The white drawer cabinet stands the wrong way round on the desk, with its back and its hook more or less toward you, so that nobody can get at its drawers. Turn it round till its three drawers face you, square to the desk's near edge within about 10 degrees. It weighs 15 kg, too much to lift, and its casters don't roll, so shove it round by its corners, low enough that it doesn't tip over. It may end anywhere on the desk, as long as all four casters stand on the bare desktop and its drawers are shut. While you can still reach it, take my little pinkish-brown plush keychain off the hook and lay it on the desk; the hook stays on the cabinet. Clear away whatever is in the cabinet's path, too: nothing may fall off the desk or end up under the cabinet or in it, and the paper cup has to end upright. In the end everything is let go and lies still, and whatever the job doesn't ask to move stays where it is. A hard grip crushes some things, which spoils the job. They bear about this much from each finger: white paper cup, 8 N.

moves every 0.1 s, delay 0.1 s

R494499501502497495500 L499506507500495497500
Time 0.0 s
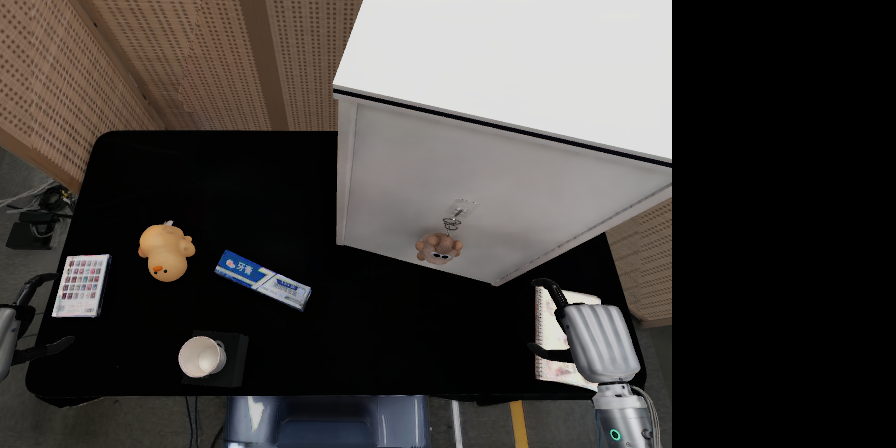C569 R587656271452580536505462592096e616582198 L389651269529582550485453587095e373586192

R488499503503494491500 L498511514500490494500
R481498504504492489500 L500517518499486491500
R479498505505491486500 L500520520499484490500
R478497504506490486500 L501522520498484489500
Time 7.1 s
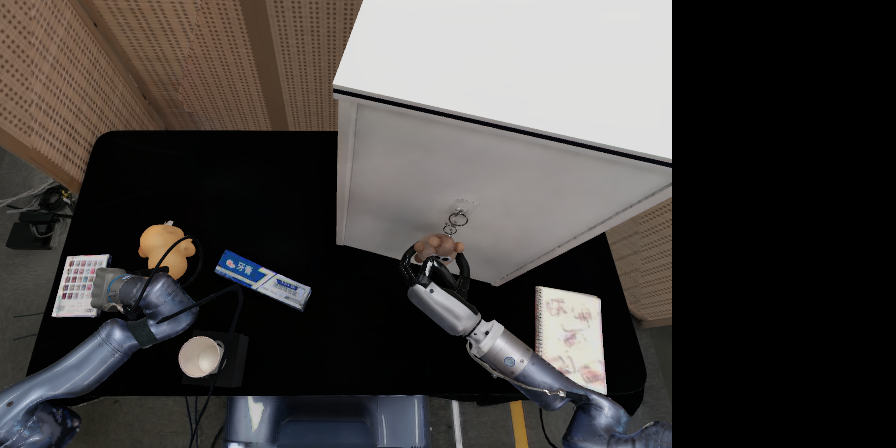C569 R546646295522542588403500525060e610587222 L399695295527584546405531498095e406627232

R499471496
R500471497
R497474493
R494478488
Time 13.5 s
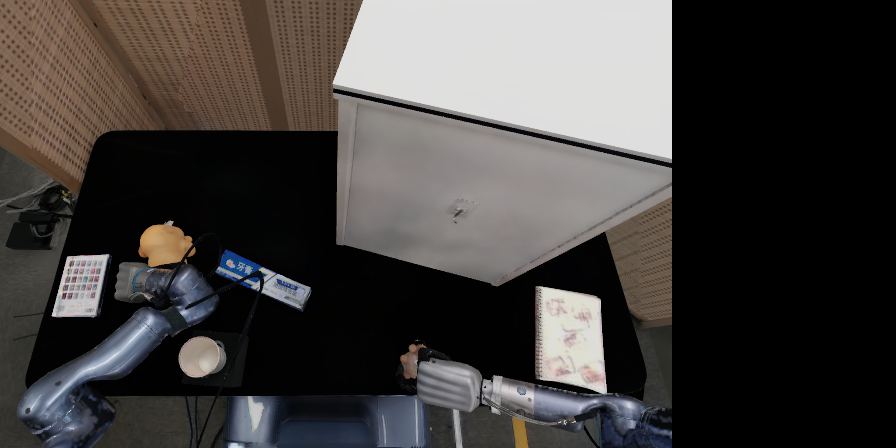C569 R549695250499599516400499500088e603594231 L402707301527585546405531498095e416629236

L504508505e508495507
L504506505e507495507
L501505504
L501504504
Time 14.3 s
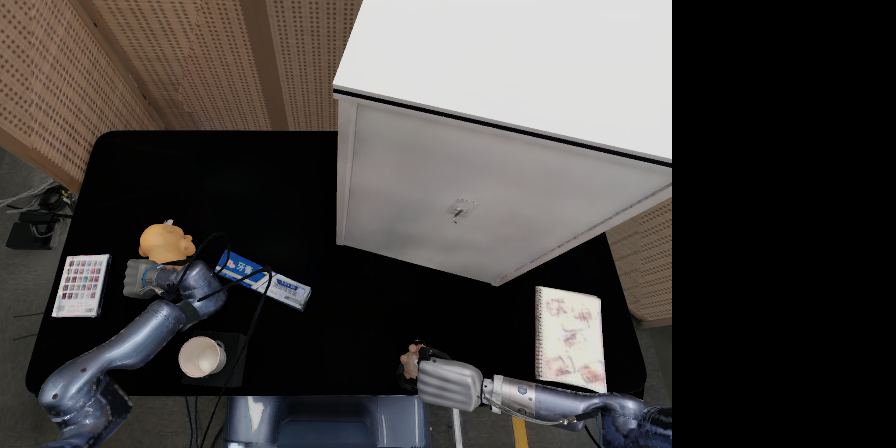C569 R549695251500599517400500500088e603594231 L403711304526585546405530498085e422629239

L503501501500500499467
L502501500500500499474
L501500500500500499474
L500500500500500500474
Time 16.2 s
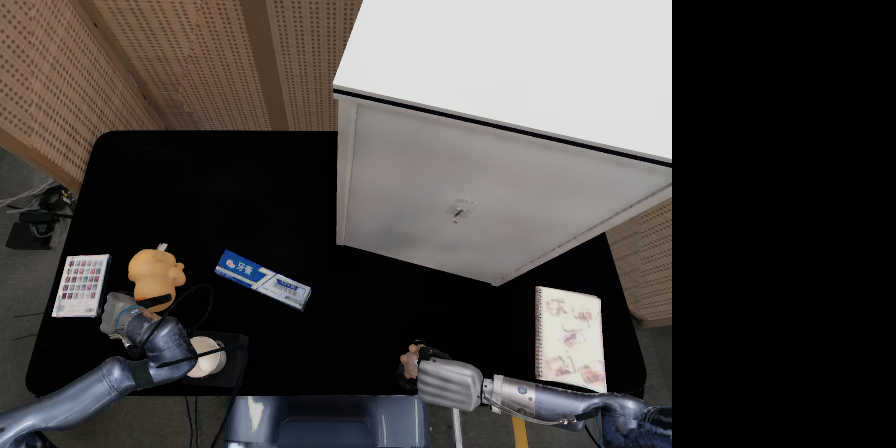C569 R549695251500599517400500500088e603594231 L401706282531584544405532507069e400631222

L490498469501504501490
L489500472
L490499473500503501490
L490498469500504500490
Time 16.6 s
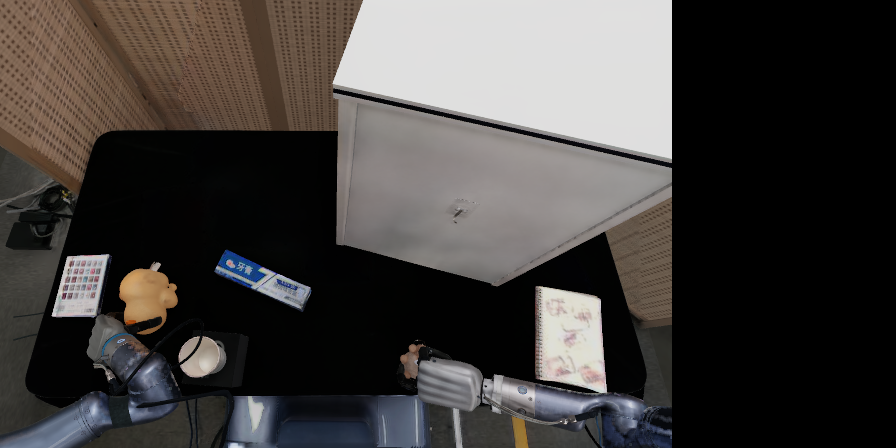C569 R549695251500599517400500500088e603594231 L398706271533584542406531511069e394630213

L490499472499503500490
L492500477500503501490
L494500479501503501490
L493501478500503500490
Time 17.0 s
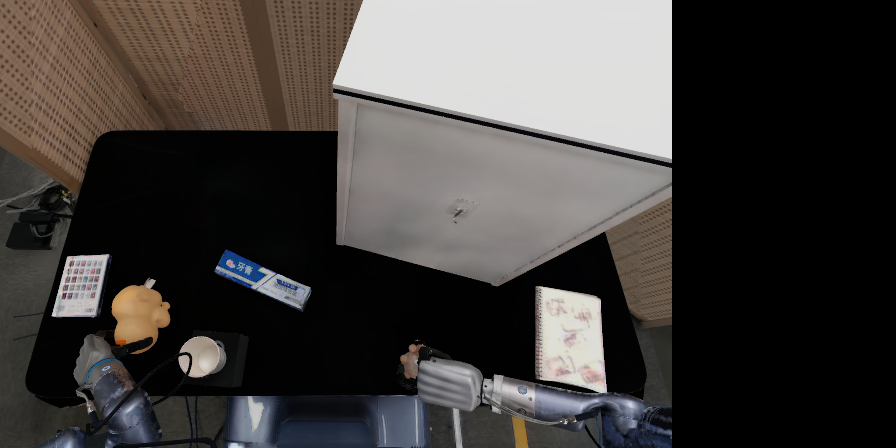C569 R549695251500599517400500500088e603594231 L395706260535585540406531515069e389628205

L495499485
L496503490
L498506493
L498506494
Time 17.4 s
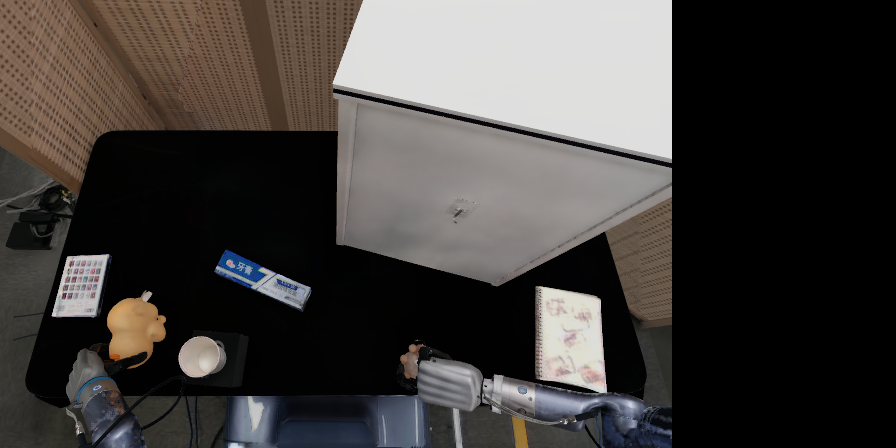C569 R549695251500599517400500500088e603594231 L393707254536585540407531517069e386626199

L499505495
L500506497
L500507498
L501507499
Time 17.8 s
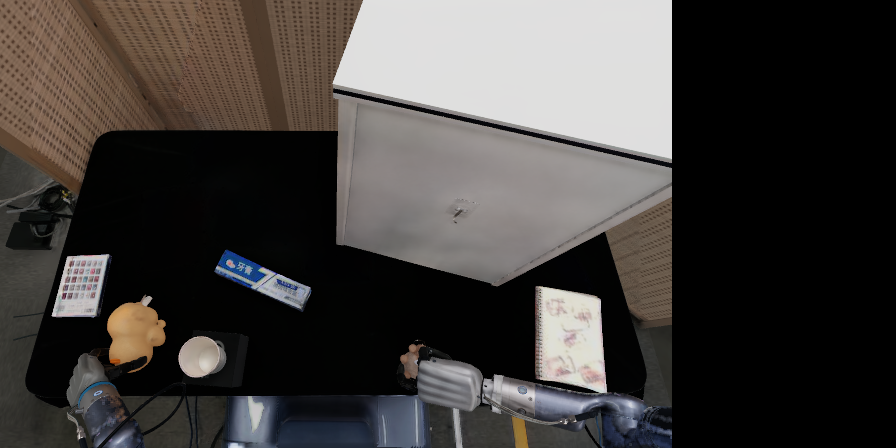C569 R549695251500599517400500500088e603594231 L393709252536585540407531517069e387627198

L500505499
L501503500501501500531
L501501500500501500531
L501500500500501500520
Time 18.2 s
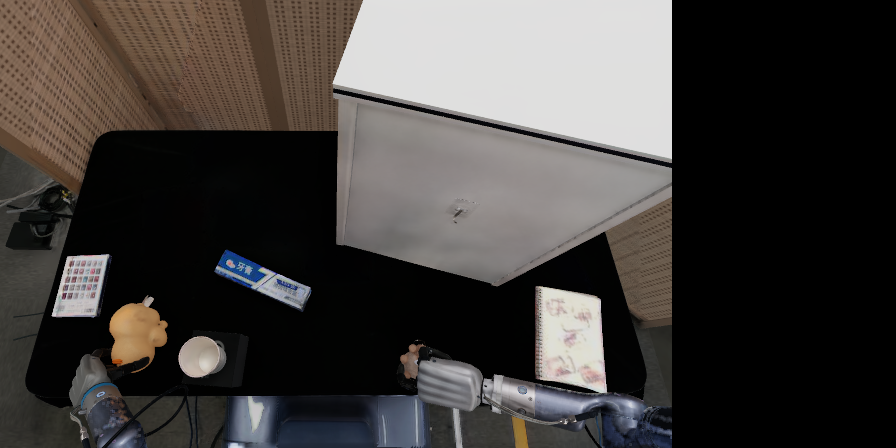C569 R549695251500599517400500500088e603594231 L393711252536585540407531518078e387627197

L500500500500500500506
hold
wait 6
L496489495
L491478490
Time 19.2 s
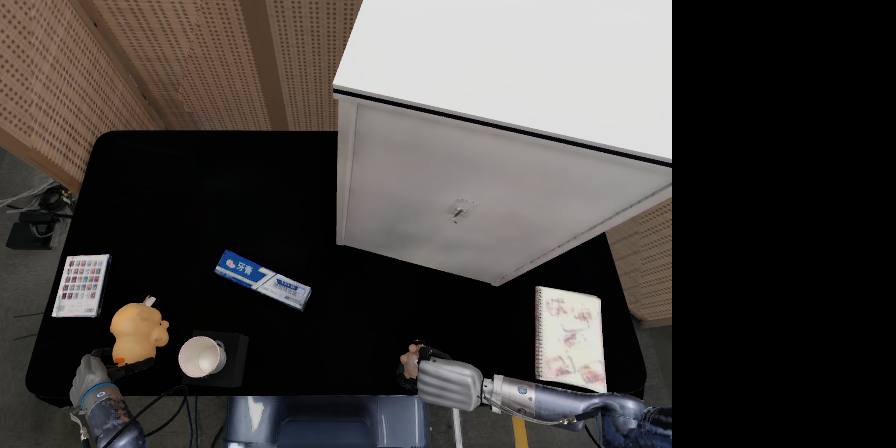C569 R549695251500599517400500500089e603594231 L393711251536584540407531518088e386626197

L485471487500501501500
L485469488
L496475501500508502500
L505481514500514502500
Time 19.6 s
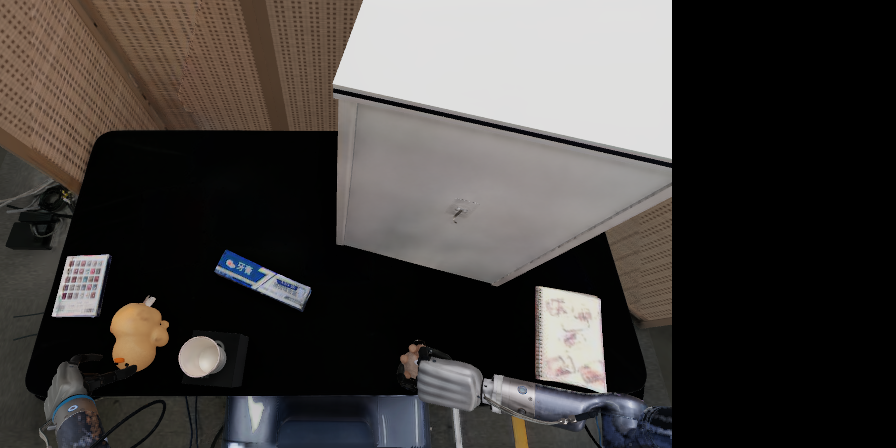C569 R549695251500599517400500500089e603594231 L389700248537584539407531521089e381619193

L515487524501518502500
L518489527501519502500
L521492527501520502500
L520492527501520502500
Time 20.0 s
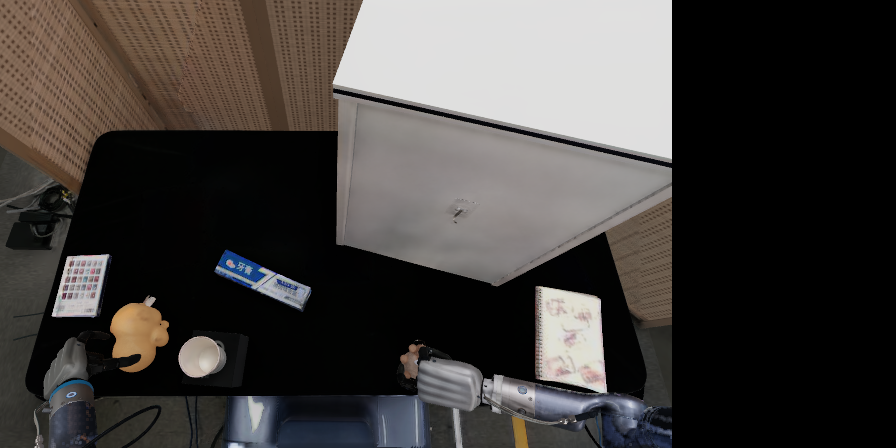C569 R549695251500599517400500500089e603594231 L395695257543585529414528543089e378612198

L521494526501520502500
L520494527501520502500
L521495525501520503500
L522495525501519503500
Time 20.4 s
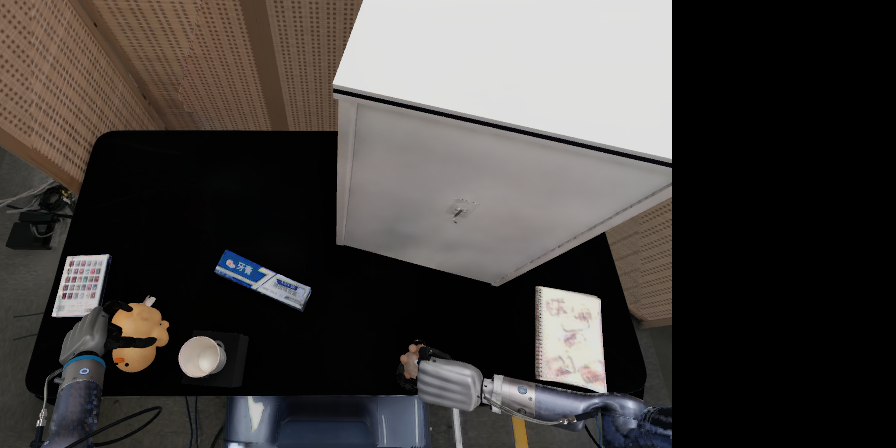C569 R549695251500599517400500500089e603594231 L403692268547586518429525566089e377607204

L523496524501519503500
L523496524501520503500
L523498522501520504500
L524498522501520504500
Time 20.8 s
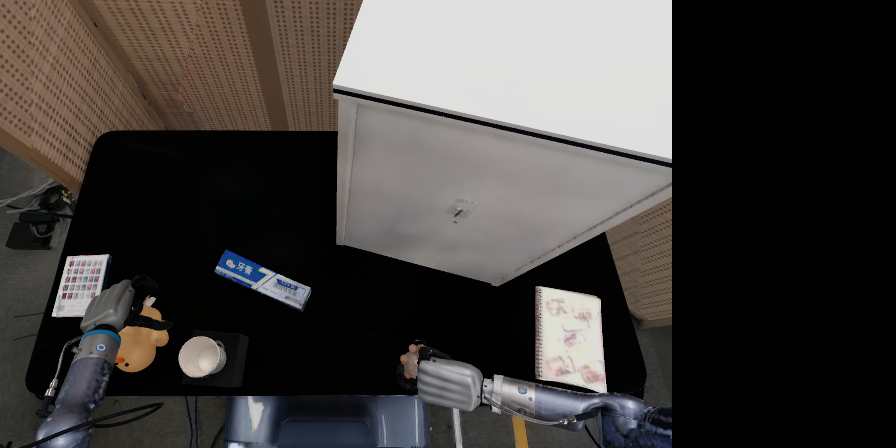C569 R549695251500599517400500500089e603594231 L412691277547588506449522583089e378602211

L526500520500519504500
L526501519501519504500
L529503516501519503500
L529505514500520504500
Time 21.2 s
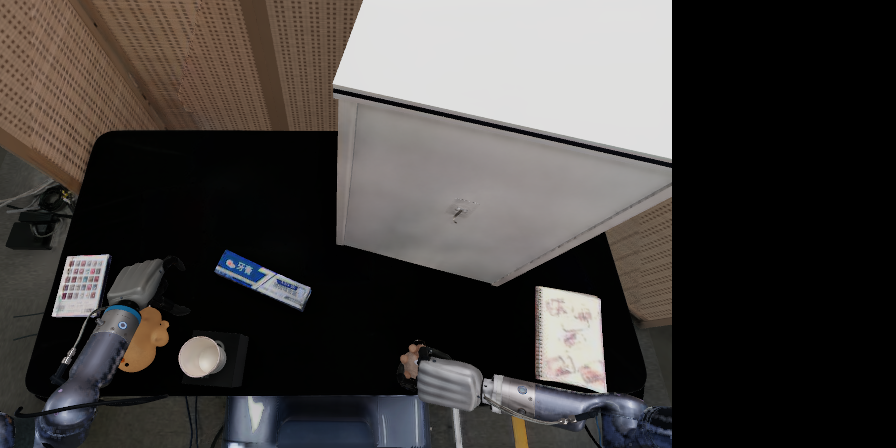C569 R549695251500599517400500500089e603594231 L422691286542591495472519594089e380599219

L532507512500520504500
L532508512500520504500
L533509510499520504500
L533508510500519504500
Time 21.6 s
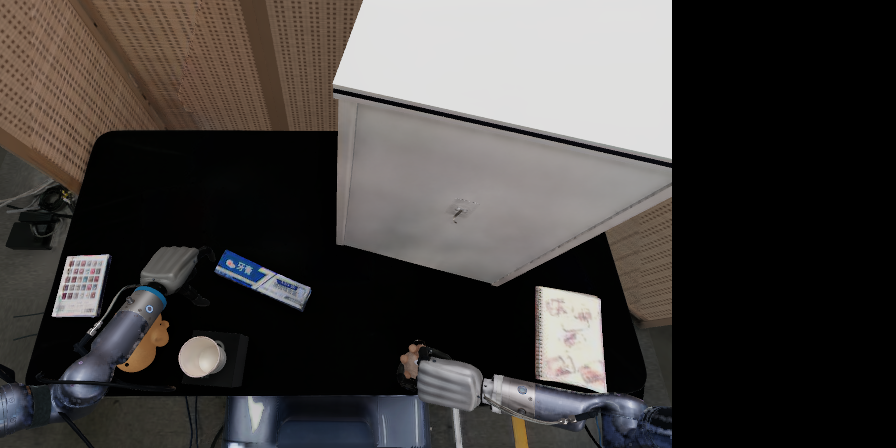C569 R549695251500599517400500500089e603594231 L434694291533593484497518598089e384599226

L533509508500519504492
L531509507499519505492e519499522
L520505504500512503500e514497516
L517504503500510503500
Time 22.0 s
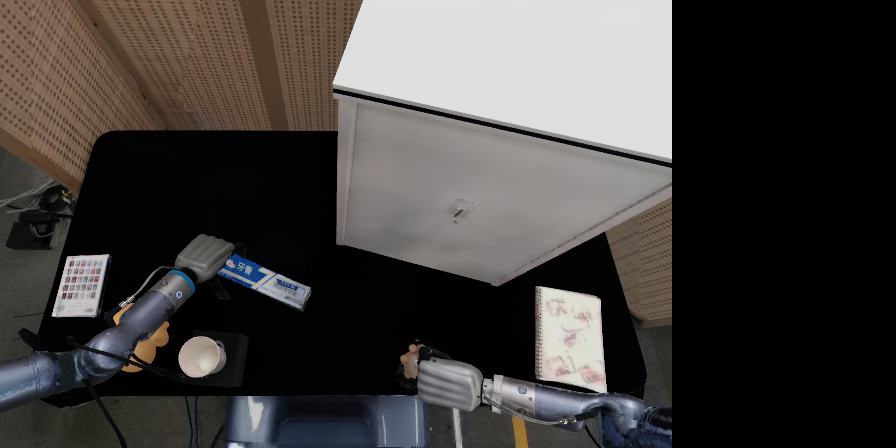C569 R549695251500599517400500500089e603594231 L446696295523594477520519596088e390599234

L515506503500510504500
L519504504500511503500
L515504502500509502500
L511503502500507502500
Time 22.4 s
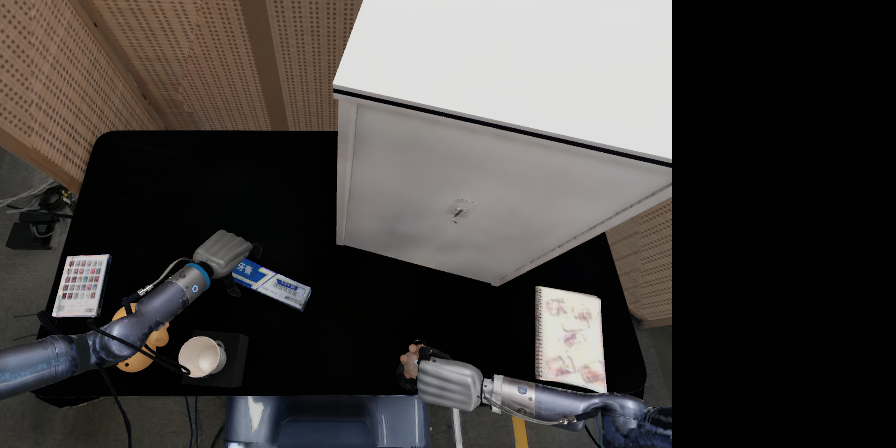C569 R549695251500599517400500500089e603594231 L452698297516595474532520593087e394599239

L509503501500505502500
L508502502500505502500
L508503501500505501500
L508502501500505501500
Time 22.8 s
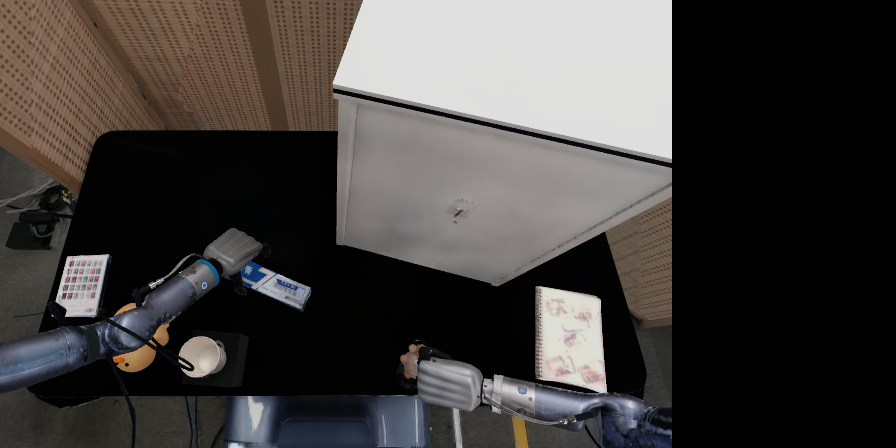C569 R549695251500599517400500500089e603594231 L455699298512595473538521590087e397599241

L508502501500505501500
L505501501500503501500
L503500500
hold
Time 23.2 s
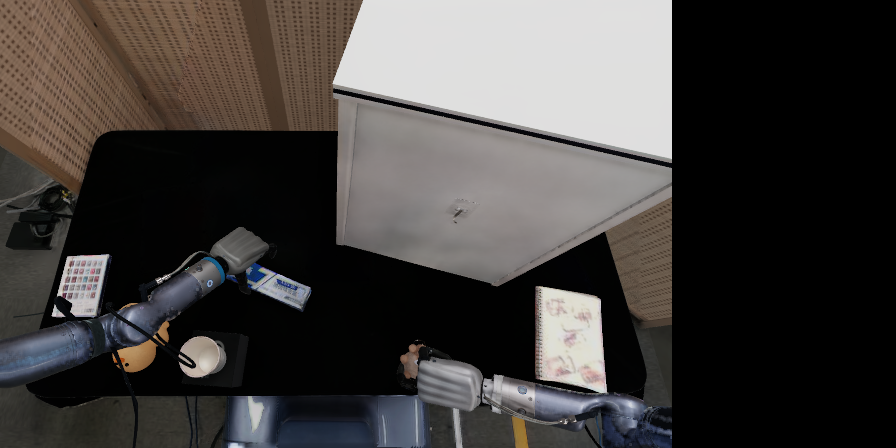C569 R549695251500599517400500500089e603594231 L458700298510596472542521588087e398600241

hold
hold
L500508500
L500516500
L500522499
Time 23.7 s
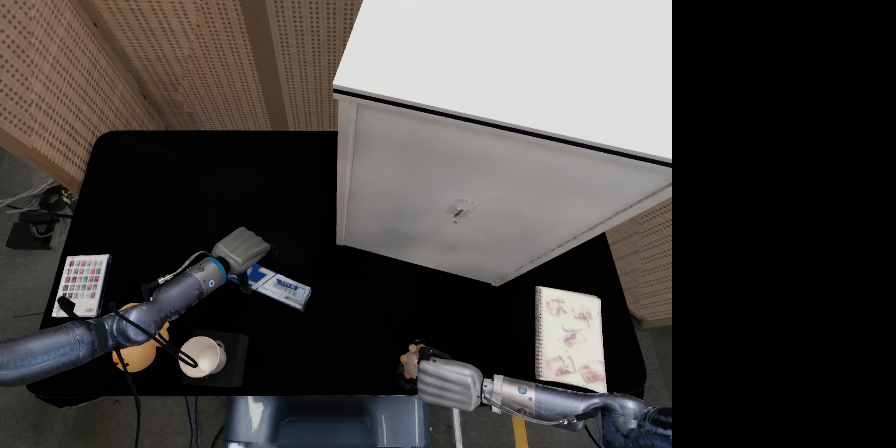C569 R549695251500599517400500500089e603594231 L458702298509596472543521588087e399602241

L500521499
L500516499
L500513499
L500511500
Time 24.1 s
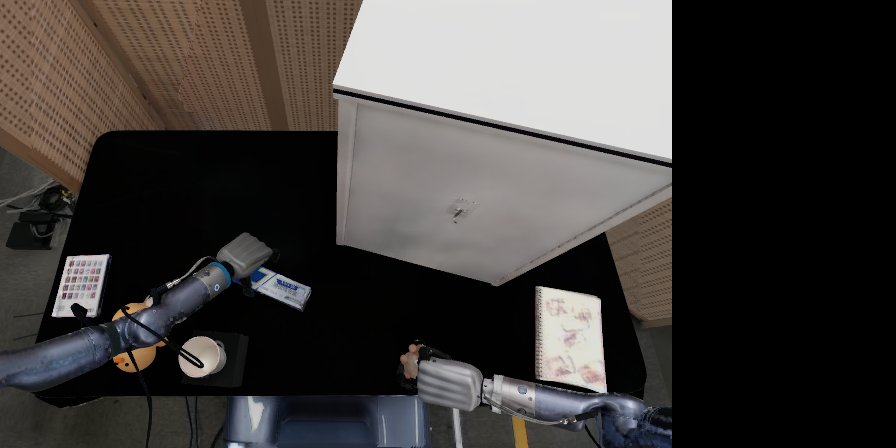C569 R549695251500599517400500500089e603594231 L458709298509596472543521588087e399610239

L500510499
L500508499
L500507499
L500508499
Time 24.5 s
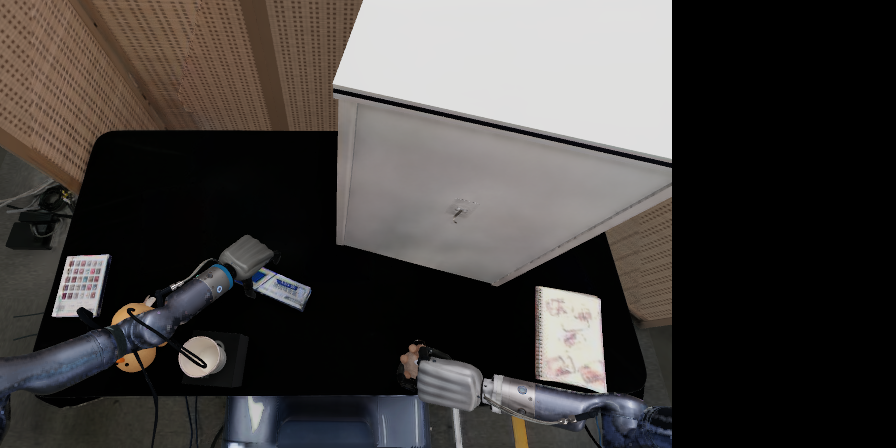C569 R549695251500599517400500500089e603594231 L458713298509596472543521588087e400614237

L499508500
L499505499
L500502499500500500460
L500501500500500500460
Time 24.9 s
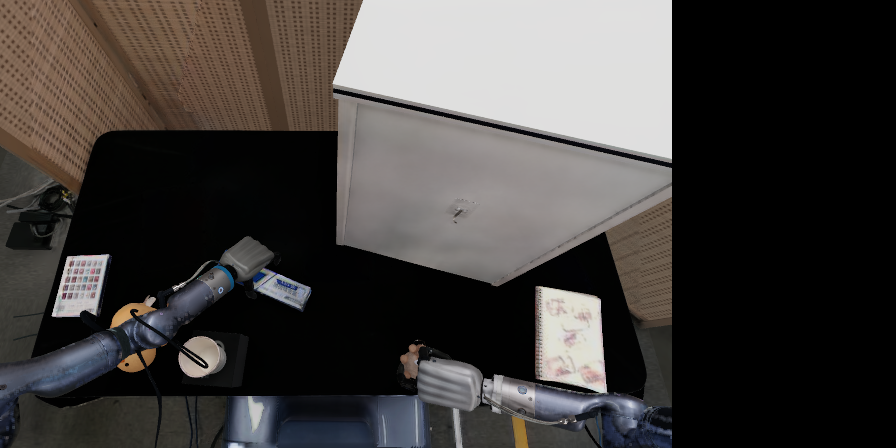C569 R549695251500599517400500500089e603594231 L458715298509596472543521588075e401617236

L500501500500500500469
L499500500500500500481
L499500500500499500481
L499500500500499500481
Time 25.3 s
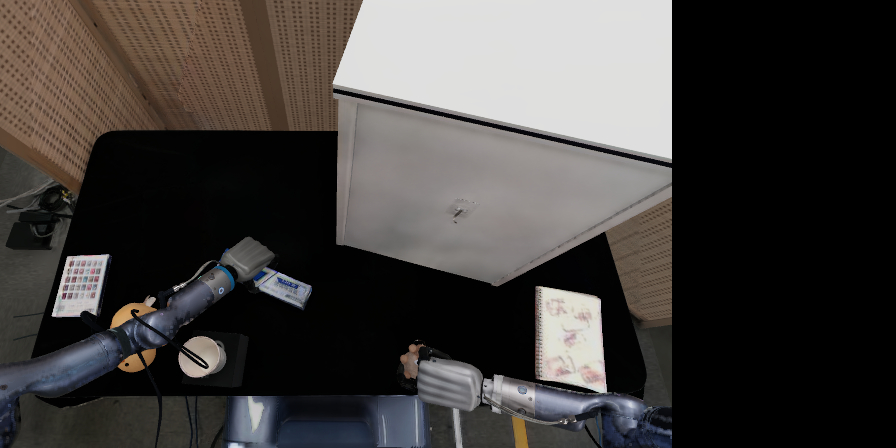C569 R549695251500599517400500500089e603594231 L458715298509596472543521588053e401617236

hold
hold
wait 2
L500494500
L501488499
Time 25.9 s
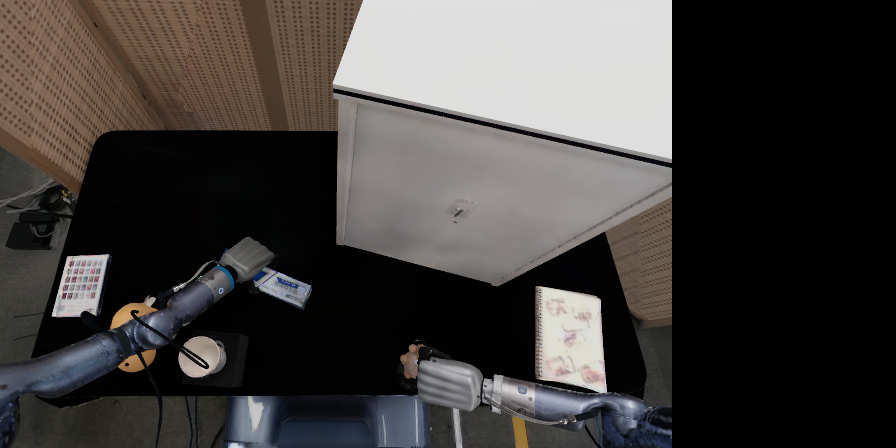C569 R549695251500599517400500500089e603594231 L458715298509596472542522588053e401616237

L510487495
L517490489500498500490
L525495482500496500490
L527498481500495500490
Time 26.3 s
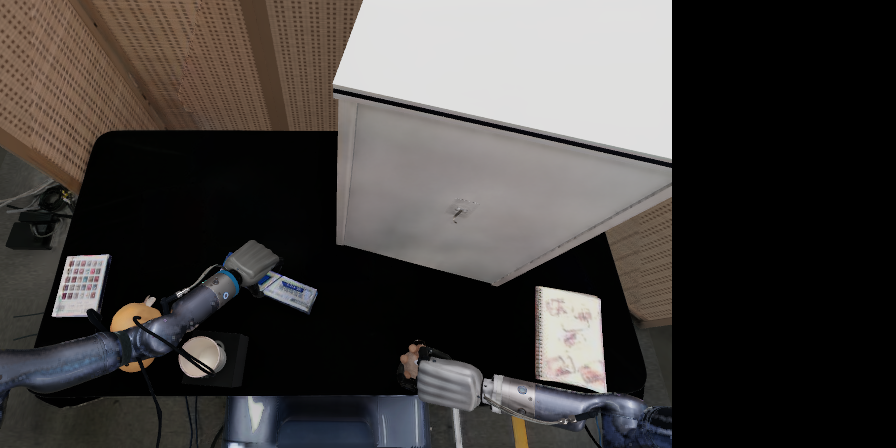C569 R549695251500599517400500500089e603594231 L463711294510596472541522589053e402611241

L520500486500497500490
L521500484500497499490
L524499482501496500490
L522500484
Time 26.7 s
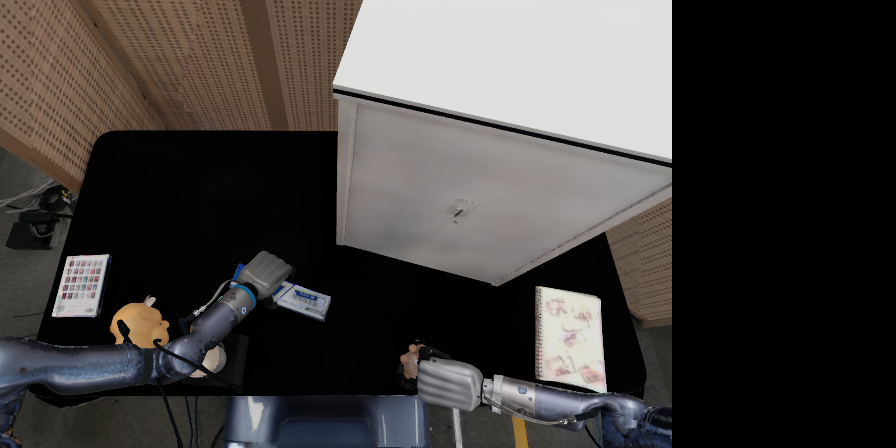C569 R549695251500599517400500500089e603594231 L471711288511596473536521591053e408611244

L520500483500497499490
L520499480500495500490
L520500480
L518499480500497499490
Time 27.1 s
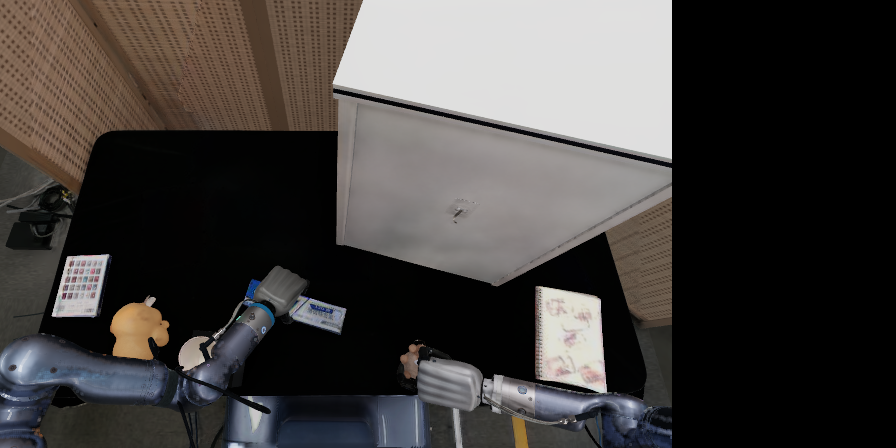C569 R549695251500599517400500500089e603594231 L479711280512595473533522592053e414615245

L517499479501495500490
L518500479
L515499484500498499490
L513498486501497500490
